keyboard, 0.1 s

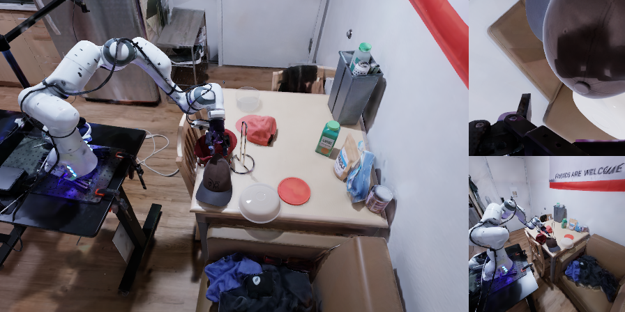R -60 1112 925, 9 51 -86, 62 65 45, 88. Camera 1253, 1 77 64, 100 -1 0

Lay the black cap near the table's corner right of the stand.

> a1 r2 w11 i3
